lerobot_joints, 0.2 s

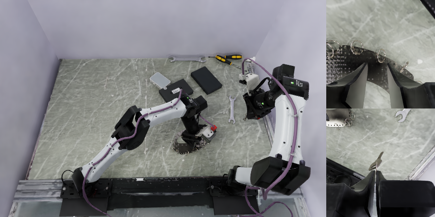R joints -18 75 84 -84 -19 -46, 224 -344 240, 35 23 -91, 53 -85 -1, 3. L joints -57 145 125 -66 45 70, 184 -161 36, -57 -44 -70, -71 68 15, 30. Camera -178 11 957, 52 -3 -86, -2 -100 2
{"right_j1.pos": -17.5, "right_j2.pos": 74.5, "right_j3.pos": 84.0, "right_j4.pos": -83.5, "right_j5.pos": -18.6, "right_j6.pos": -46.5, "right_grip.pos": 3, "left_j1.pos": -57.1, "left_j2.pos": 144.8, "left_j3.pos": 124.7, "left_j4.pos": -65.5, "left_j5.pos": 45.2, "left_j6.pos": 70.5, "left_grip.pos": 35}

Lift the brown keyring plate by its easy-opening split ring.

{"right_j1.pos": -17.5, "right_j2.pos": 74.5, "right_j3.pos": 84.0, "right_j4.pos": -83.5, "right_j5.pos": -18.6, "right_j6.pos": -46.5, "right_grip.pos": 0, "left_j1.pos": -57.8, "left_j2.pos": 146.1, "left_j3.pos": 125.1, "left_j4.pos": -66.2, "left_j5.pos": 46.0, "left_j6.pos": 71.7, "left_grip.pos": 35}
